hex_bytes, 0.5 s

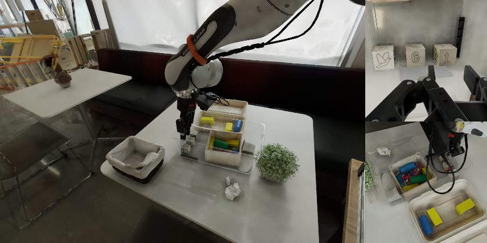R -21 460 574, -10 98 -17, -38 -20 -90, 44. Camera 542, -4 56 83, 100 7 0

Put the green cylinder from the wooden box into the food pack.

BB06DA776C298199C1820
